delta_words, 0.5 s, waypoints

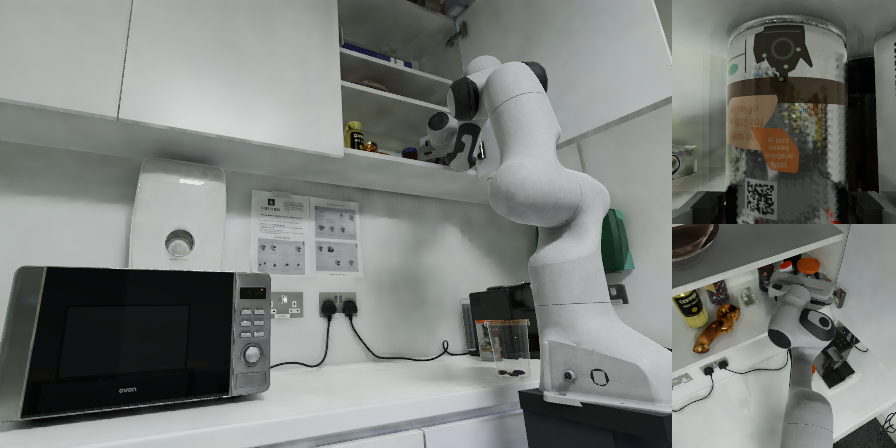R 465 -626 1362, 36 2 93, -93 0 36, 68. Camera 145, 1 -26 97, 100 4 0

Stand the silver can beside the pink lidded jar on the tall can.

R up 7 close 5
